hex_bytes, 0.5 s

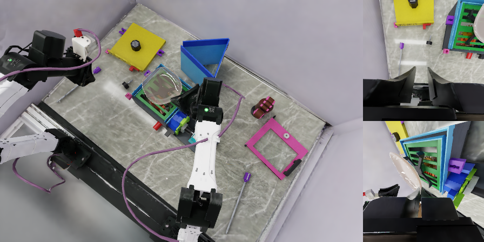R -25 716 270, -48 68 55, 39 73 -56, 4. L -342 668 348, 33 82 47, 81 0 -59, 35. Camera 883, 0 97 25, 100 0 0

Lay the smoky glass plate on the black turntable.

80887886C7EB8197FBFFF800800800800800800992
